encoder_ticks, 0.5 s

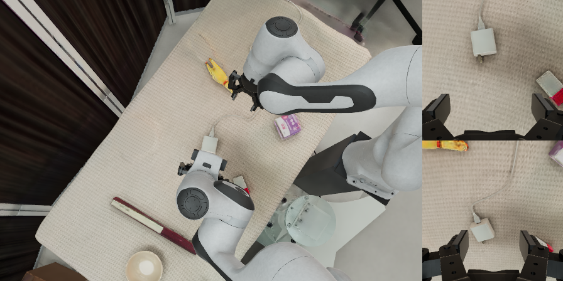R joints 10 -12 0 -146 23 134 36, 432 -130 214, 1 29 -96, -100 -4 -2, 54. L joints -14 -13 -3 -156 -30 151 39, 410 106 175, 13 -28 -95, -96 -26 -5, 85. Camera 329 187 1279, 11 -15 -98, -82 -58 0
2157,1906,2051,386,2310,3578,2459,54,1892,1895,2016,269,1702,3770,2496,85

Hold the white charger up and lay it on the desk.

2196,2118,2057,489,2506,3645,2310,43,1829,2169,1974,406,1269,3910,2756,85
